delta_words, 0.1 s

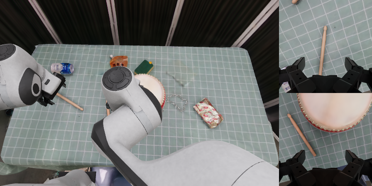R -48 650 167, 0 100 0, 95 0 -32, 85. L -369 696 272, 0 100 1, -42 1 -91, 85. Camera 856, 1 93 37, 100 -1 0

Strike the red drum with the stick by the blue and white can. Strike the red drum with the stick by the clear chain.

R left 82 down 51 near 7 tipnear 3 ccw 20 L left 13 down 48 away 20 tipnear 1 cw 5
